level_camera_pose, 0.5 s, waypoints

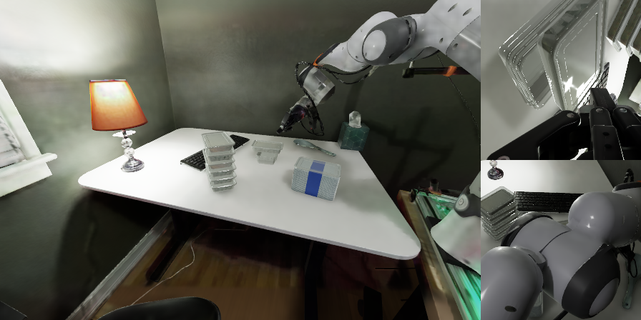R 196 287 887, -70 54 -46, -28 -81 -52, 2. Camera 414, 0 45 89, 100 0 0
R549572472430554454472419448002

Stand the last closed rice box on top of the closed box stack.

R550581473427547451483417447017
